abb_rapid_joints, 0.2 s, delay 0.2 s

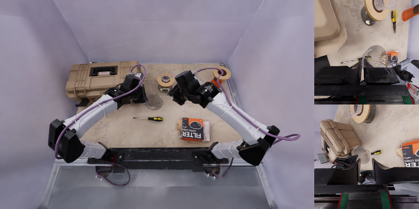R joints 42 79 81 -53 16 75, 276 -74 246, 62 20 -76, -43 -72 -54, 37. L joints -34 81 65 -31 2 -33, 299 73 171, 54 -40 -74, -15 -91 38, 4. Camera -110 11 854, 48 -1 -88, 0 -100 1
T_ROB_R: MoveAbsJ [41.8,78.7,80.9,-53.5,15.8,74.5], vmax, fine, tool0;
T_ROB_R: g_MoveTo 37.1;
T_ROB_L: MoveAbsJ [-34.3,81.1,65.4,-30.9,1.6,-33.0], vmax, fine, tool0;
T_ROB_L: g_MoveTo 3.9;

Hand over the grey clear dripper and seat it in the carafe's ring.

T_ROB_R: MoveAbsJ [42.1,79.4,80.8,-53.0,15.6,74.8], vmax, fine, tool0;
T_ROB_R: g_MoveTo 37.9;
T_ROB_L: MoveAbsJ [-33.2,82.5,66.9,-24.3,4.4,-41.3], vmax, fine, tool0;
T_ROB_L: g_MoveTo 0.0;
